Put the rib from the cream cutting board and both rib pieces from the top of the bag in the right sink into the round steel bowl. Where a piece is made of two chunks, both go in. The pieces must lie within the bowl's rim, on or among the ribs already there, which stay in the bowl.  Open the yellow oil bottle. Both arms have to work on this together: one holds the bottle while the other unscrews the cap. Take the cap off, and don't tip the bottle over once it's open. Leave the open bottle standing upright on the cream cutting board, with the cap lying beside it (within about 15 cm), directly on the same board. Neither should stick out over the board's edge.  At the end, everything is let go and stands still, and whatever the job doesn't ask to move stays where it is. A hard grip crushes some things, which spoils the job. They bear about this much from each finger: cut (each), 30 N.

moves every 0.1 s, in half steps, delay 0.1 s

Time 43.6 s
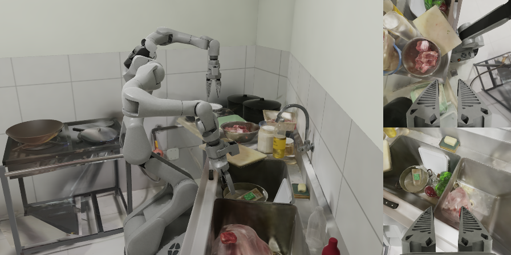C520 R541702585526596510529502404087e445603576 L537652814501600492400500493060e455542820 E500542

R472564392491510520500
R481576410494510517500
R497570436496506511500
R506562456497504510500
R512542481
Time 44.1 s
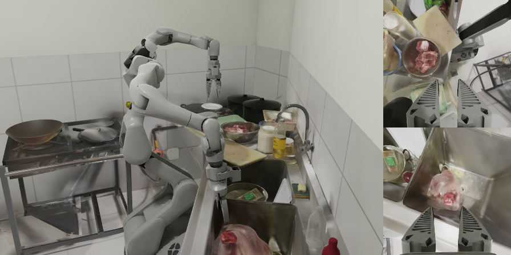C520 R535720564512599504521501402087e454600575 L537652814501600492400500493060e455542820 E500542

R518526495
R511512506
R509502505
R505498504
R503498503
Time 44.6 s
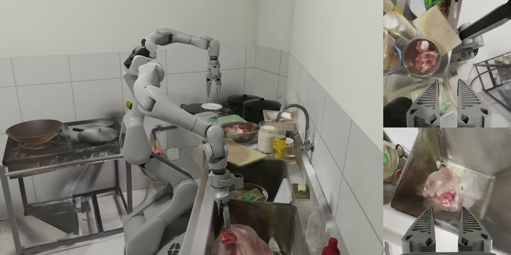C520 R537723563512599504521501402087e458602575 L537652814501600492400500493060e455542820 E500542

R503500503
R503500503
hold
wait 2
R503512503501500498495
R505524504499500497495
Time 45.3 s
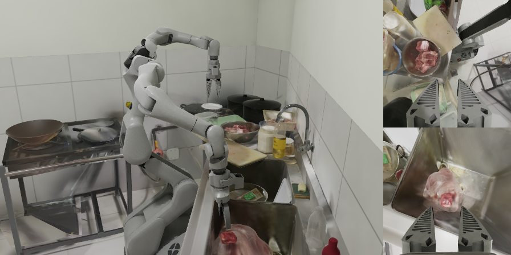C520 R537724563512599504521501402084e459602575 L537652814501600492400500493060e455542820 E500542

R513546506499498497494
R520564511
R529568509
R535568507e535542515
R537550503497498495495e524546516
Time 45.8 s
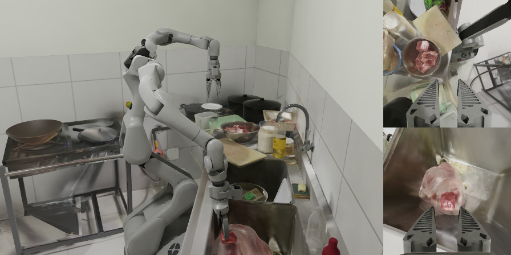C520 R536743565510599503522501402078e464607577 L537652814501600492400500493060e455542820 E500542

R550528508501498492495
R532516504500500494494
R523506501501500496494
R510504503501500498494e498522508
R506500502500500500494e494520506
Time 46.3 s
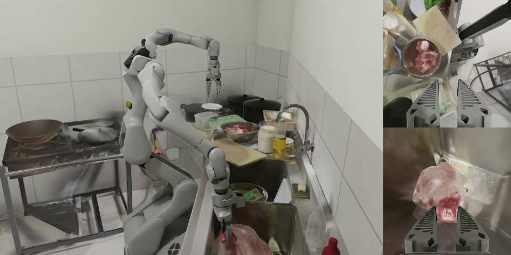C520 R542748565514599503522499403067e467613579 L537652814501600492400500493060e455542820 E500542

R501500504502500501494
R499500502500500500494
R497502497499500502494
R496500499499500502494
R498498499500500500494
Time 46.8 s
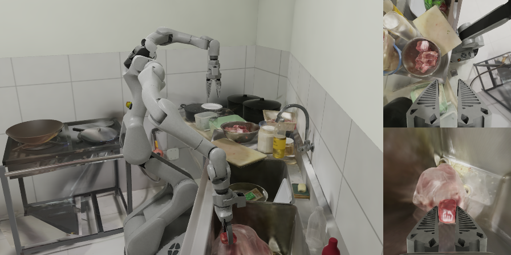C520 R542748566514599503522500402055e466615580 L537652814501600492400500493060e455542820 E500542

R500500500500500500494
R495504496499500502494
R499500497500500500494
R502498501500500500494
R498500499500500500494
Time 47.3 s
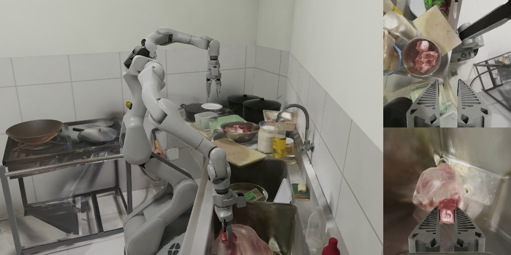C520 R542747565514599503522500402046e467615580 L537652814501600492400500493060e455542820 E500542

R497502501500500500494
R500500500500500500495
R500500500500500500495
R498488499500500500507
R498474499
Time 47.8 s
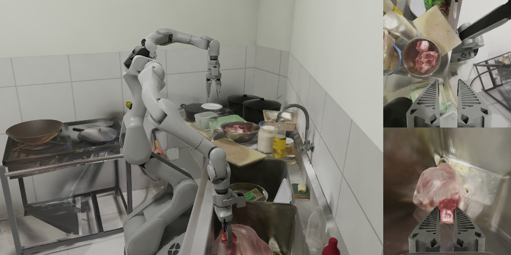C520 R543746566514599503522500402045e465614579 L537652814501600492400500493060e455542820 E500542

R484454497
R474438496e461482490
R460436493e455484490
R461434498
R467452498
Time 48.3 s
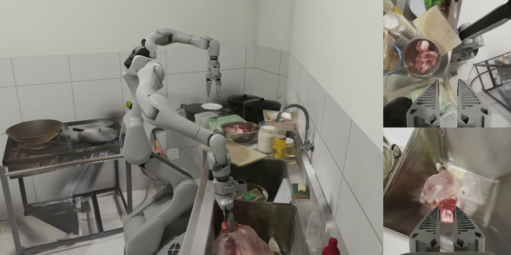C520 R543729565516599503522500402045e460610577 L537652814501600492400500493060e455542820 E500542

R471474499
R484488499
R492498499
R496500499
hold
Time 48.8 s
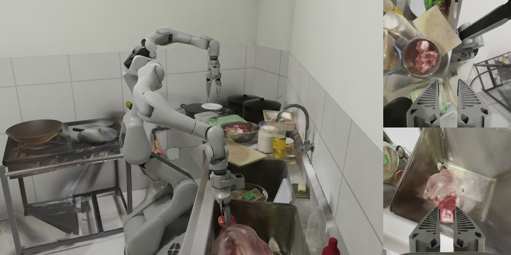C520 R539725565514599503522500402045e457607576 L537652814501600492400500493060e455542820 E500542

hold
R502484501
R508468502
R515444513
R520426521501498498500
R526424550504494495500
R525428573504494493500
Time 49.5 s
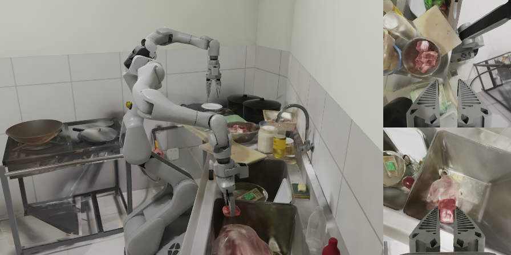C520 R545710569516599504524500403045e458605576 L537652814501600492400500493060e455542820 E500542

R530448604507492490500e495490496
R535464627509488486500e494494498
R532476634507486483500
R537474640508486482500
R542472644511486480500
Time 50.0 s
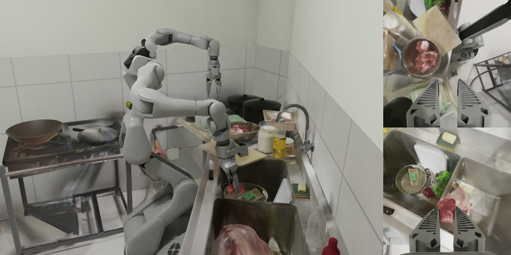C520 R552700600527596512533502406045e457605576 L537652814501600492400500493060e455542820 E500542

R544470644511486480500e511496499
R543472646511486480500e518488497
R536478644508486482500
R533478645510486482500
R541470648511486480500
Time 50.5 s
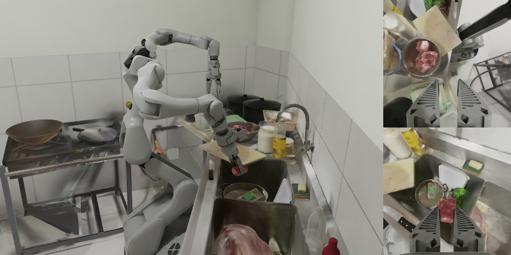C520 R562695635540589523544503410045e462606576 L537652814501600492400500493060e455542820 E500542

R543468648511486480500
R542468650511484480500
R541468648511484480500
R540466649511486480500e582488520
R538468649508486482500e596492527
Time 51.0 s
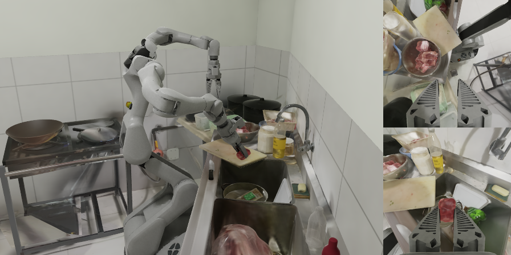C520 R570691671549580535555503417045e476606579 L537652814501600492400500493060e455542820 E500542

R548458650508484482500
R566442656506484481500
R572440681506482481500e604670613
R569438728505474485500e631696666
R566432784506464487500e662686716
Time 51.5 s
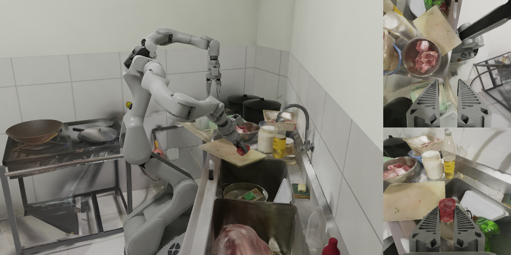C520 R574694686550578537558502419045e491617590 L537652814501600492400500493060e455542820 E500542

R562428824504456489500e685650753
R556422842501450490500e695598770
R552418836499448489500e685542767
R548422803497454491500e660492747
R545430754496464492500e623456712
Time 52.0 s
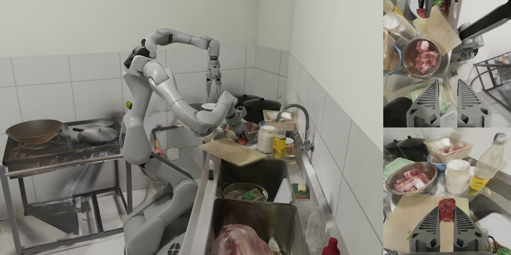C520 R582692738538580547576501436045e513636626 L537652814501600492400500493060e455542820 E500542

R542442696500476494500
R533468660501482498500
R522480654499480502500
R523490636499484502500
R526494620500488500500
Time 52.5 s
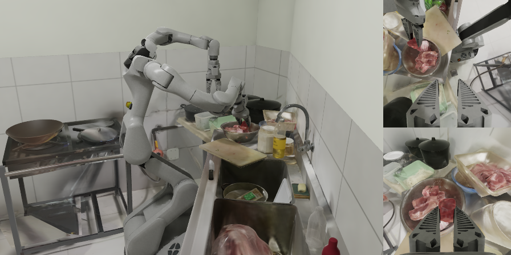C520 R589689779529581552587500451045e528624664 L537652814501600492400500493060e454542820 E500542

R524514590500492500500
R520526569
R516536547
R512536535
R510526522
